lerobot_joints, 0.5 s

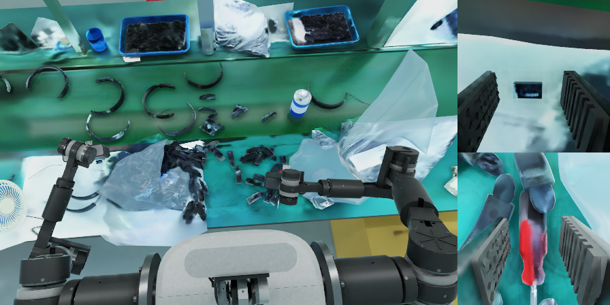R joints -48 71 8 -112 10 101 94, 405 -220 31, 55 -14 -82, -24 -97 0, 33. L joints -100 -68 109 -108 -17 96 -31, 526 517 37, 26 4 -97, 13 -99 0, 42. Camera 7 18 1251, 38 -2 -92, -7 -100 0
{"right_j1.pos": -47.6, "right_j2.pos": 70.6, "right_j3.pos": 8.2, "right_j4.pos": -111.5, "right_j5.pos": 10.0, "right_j6.pos": 101.4, "right_j7.pos": 94.1, "right_grip.pos": 41, "left_j1.pos": -99.8, "left_j2.pos": -67.6, "left_j3.pos": 109.0, "left_j4.pos": -108.3, "left_j5.pos": -17.4, "left_j6.pos": 96.1, "left_j7.pos": -30.8, "left_grip.pos": 53}

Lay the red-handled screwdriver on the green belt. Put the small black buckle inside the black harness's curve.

{"right_j1.pos": -46.9, "right_j2.pos": 71.0, "right_j3.pos": 5.7, "right_j4.pos": -109.1, "right_j5.pos": 10.0, "right_j6.pos": 99.3, "right_j7.pos": 95.9, "right_grip.pos": 40, "left_j1.pos": -99.3, "left_j2.pos": -69.2, "left_j3.pos": 108.5, "left_j4.pos": -106.5, "left_j5.pos": -15.8, "left_j6.pos": 95.4, "left_j7.pos": -29.7, "left_grip.pos": 52}
